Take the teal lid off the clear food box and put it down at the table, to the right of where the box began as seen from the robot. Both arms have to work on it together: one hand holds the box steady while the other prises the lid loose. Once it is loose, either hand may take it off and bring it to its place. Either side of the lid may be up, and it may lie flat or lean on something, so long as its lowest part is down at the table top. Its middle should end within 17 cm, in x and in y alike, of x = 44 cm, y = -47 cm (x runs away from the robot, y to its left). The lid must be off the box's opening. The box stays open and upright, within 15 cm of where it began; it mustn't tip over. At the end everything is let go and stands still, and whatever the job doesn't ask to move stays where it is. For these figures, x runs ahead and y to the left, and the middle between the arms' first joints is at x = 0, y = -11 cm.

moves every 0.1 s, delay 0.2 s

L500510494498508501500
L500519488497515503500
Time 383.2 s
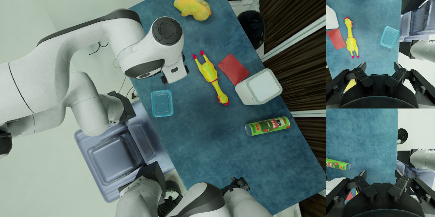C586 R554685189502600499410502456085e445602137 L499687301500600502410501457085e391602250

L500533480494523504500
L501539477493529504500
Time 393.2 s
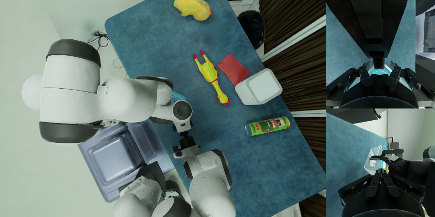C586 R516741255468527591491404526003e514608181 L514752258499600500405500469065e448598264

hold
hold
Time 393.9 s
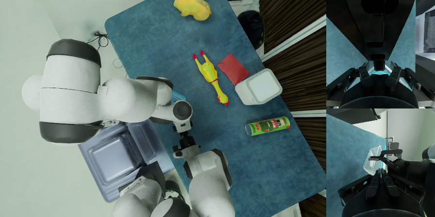C586 R515741255467527591491404526003e513607181 L514752258499600500405500469065e448597264

R500498500 L499464500500500500516
R500495500 L498455500500500500508
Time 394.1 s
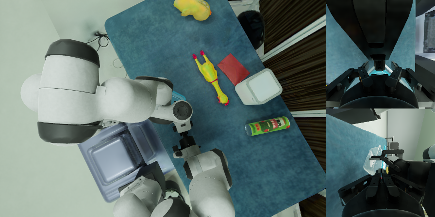C586 R515741255467527591491404526003e513607180 L514747258500600500405500469081e442596263

R503484497 L498446500
R505475494500501501497 L498443500
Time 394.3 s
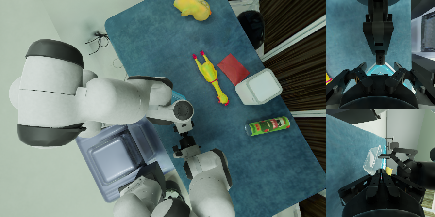C586 R515739255467527591491404526003e512606179 L514737258501600501405501469085e430594262

R521476477502503502497 L499442503
R534485462504505503497 L499443505500499501500
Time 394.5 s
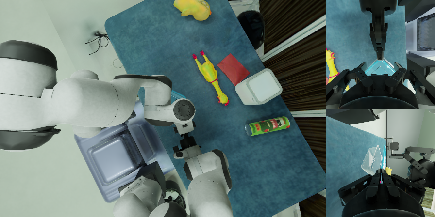C586 R517735254468527591492404526003e509604176 L514727258501600501405501469085e420594261

R542495452505506503497 L498450520500494501500
R539499454504504502497 L497456533500490501500
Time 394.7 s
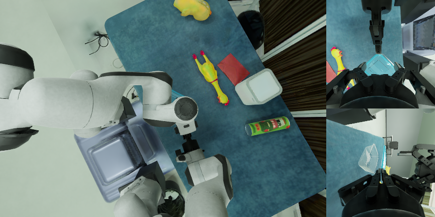C586 R526731244472524593495403523003e509602170 L514712260501600501406501466085e407596261

R536502459501503501497 L496471544500488501500
R538503459500504501497 L497482541500488501500
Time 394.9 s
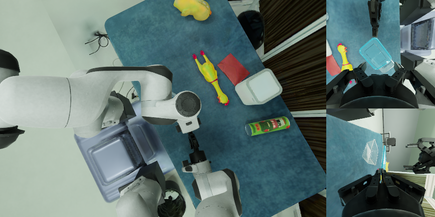C586 R532731236474522594497402521003e512603167 L514706266500600501408501460085e403596260

R536506456499505501497 L498491532500491501500
R535507456499505500497 L499492524500493500500
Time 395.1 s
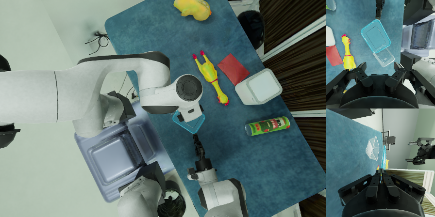C586 R542732225479522595498403523003e516604163 L513701276500600501413500450085e401597259

R536509456497504499497 L499495511500497500500
R536510457497504499497 L498498504
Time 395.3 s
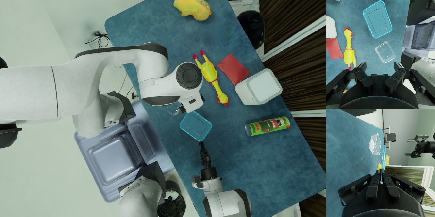C586 R548733218482524595499403524003e519605161 L513700280500600500415500447085e402597259

R535510456496504499497
R534511456497504499497
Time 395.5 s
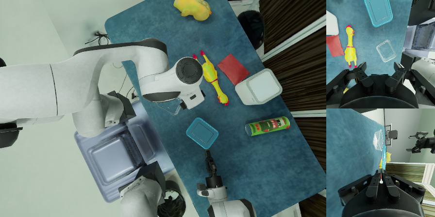C586 R556735208485527595499404527003e522607158 L513700281500600500416500446085e402597259

R534511455496504499497
R535511456496505499497
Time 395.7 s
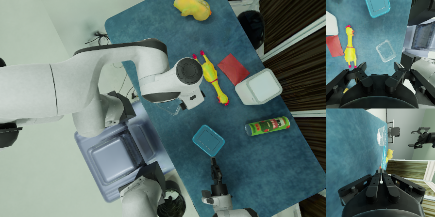C586 R563737198489530595499405530003e525609156 L513700281500600500416500446085e401597259

R534512456495505499497
R534511456495504499497
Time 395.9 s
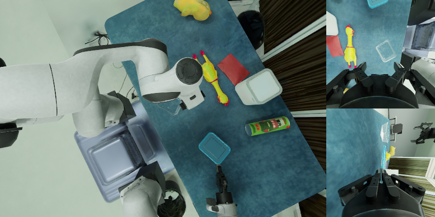C586 R571740188493533594499406533003e528611153 L513700281500600500416500446085e401597259

R530512460496503499497
R527513465497503500497
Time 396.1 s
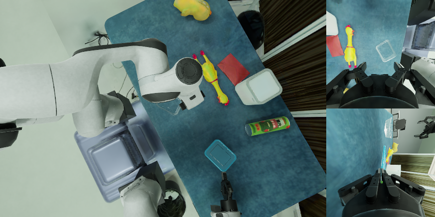C586 R578742179497537593500407537003e531613151 L513700281500600500416500446085e401597259

R515517480
R507520491499501500497
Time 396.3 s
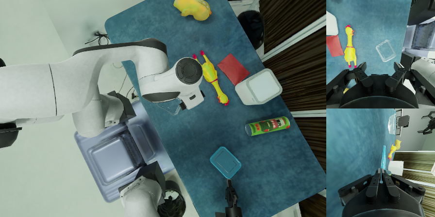C586 R584745171500540592501408540003e534616149 L513700281500600500415500447085e401597259

R501519500
R502517501
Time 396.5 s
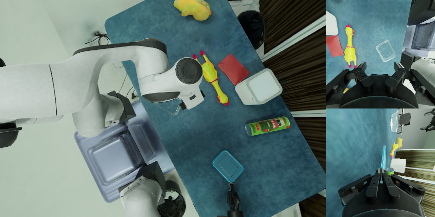C586 R585749168500540591501409540003e537619148 L513700281500600500415500447085e401597259

R502513501
R502513500
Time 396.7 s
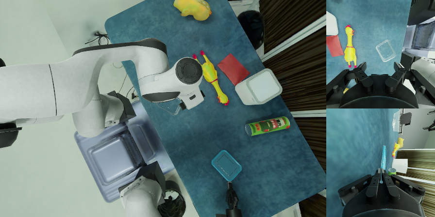C586 R585752169500541591501409541003e539622148 L513700281500600500415500447085e401597259

R501509500
R501504500
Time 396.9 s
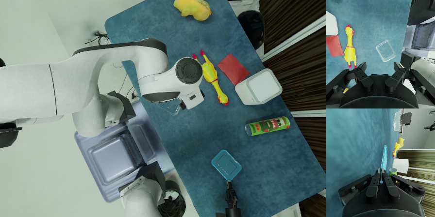C586 R585755169501540591501409540003e541624148 L513700281500600500415500447085e401597259

hold
hold
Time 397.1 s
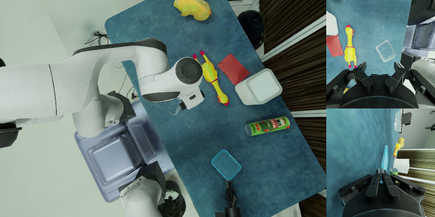C586 R585755169501540591501409540003e541624148 L513700281500600500415500447085e401597259

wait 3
R501501500500500500522
R501501500500500500522
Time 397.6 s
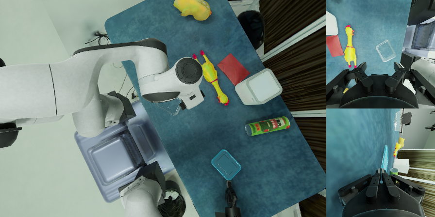C586 R585755169501540591501409540004e541624148 L513700281500600500415500447085e401597259

R501501499500500500520
R500500498500500500511
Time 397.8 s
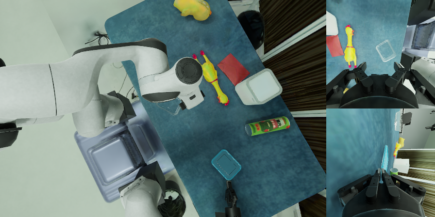C586 R585755168501541591501409541014e541624148 L513700281500600500415500447085e401597259

R500497488
R500494479
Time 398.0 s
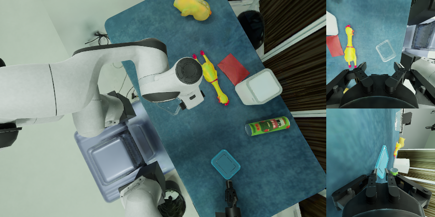C586 R586755168501541591501409541025e541624148 L513700281500600500415500447085e401597259

R499478479
R498464486
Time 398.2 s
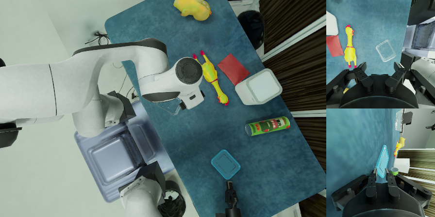C586 R586755164501541591501409541025e541624147 L513700281500600500415500447085e401597259

R498459495
R498464497
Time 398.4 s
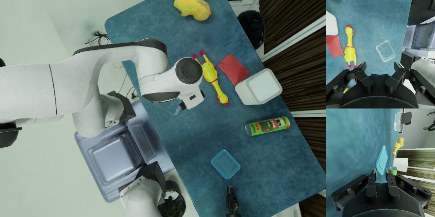C586 R586748161501540591501409540025e537620145 L513700281500600500415500447085e401597259

R497476498
R497482498
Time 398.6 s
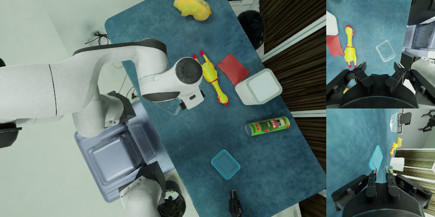C586 R586739160501541591501409541025e532615145 L513700281500600500415500447085e401597259

R497490499
R498497500
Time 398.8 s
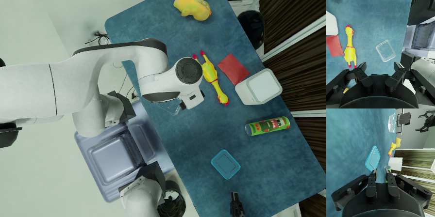C586 R586736160501541591501409541025e530613145 L513700281500600500415500447085e401597259

hold
hold
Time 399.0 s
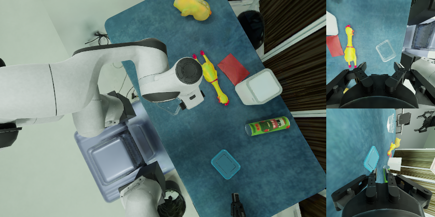C586 R586735160501541591501409541025e529612145 L513700281500600500415500447085e401597259

hold
hold
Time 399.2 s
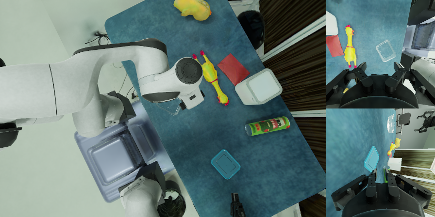C586 R586735160501541591501409541025e529612145 L513700281500600500415500447085e401597259

hold
hold
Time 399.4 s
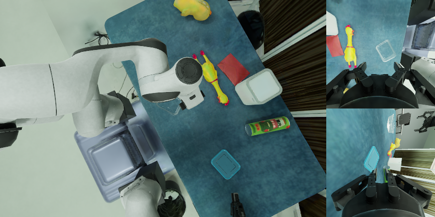C586 R586735160501541591501409541025e529612145 L513700281500600500415500447085e401597259

hold
hold
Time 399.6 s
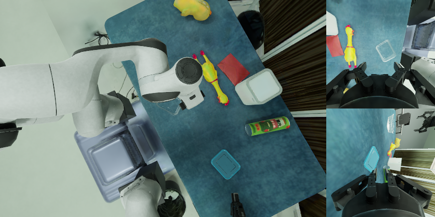C586 R586735160501541591501409541025e529612145 L513700281500600500415500447085e401597259

hold
hold
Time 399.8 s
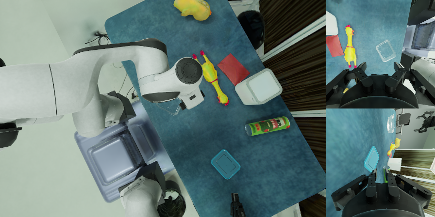C586 R586735160501541591501409541025e529612145 L513700281500600500415500447085e401597259

hold
hold
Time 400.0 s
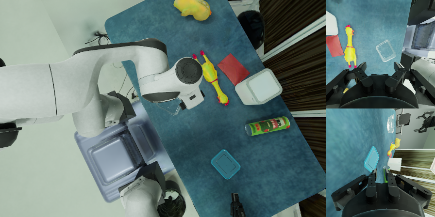C586 R586735160501541591501409541025e529612145 L513700281500600500415500447085e401597259

hold
hold
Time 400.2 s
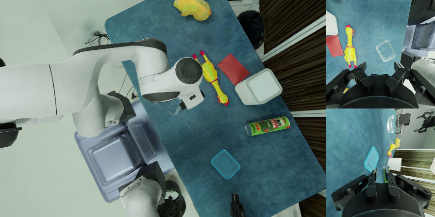C586 R586735160501541591501409541025e529612145 L513700281500600500415500447085e401597259

done
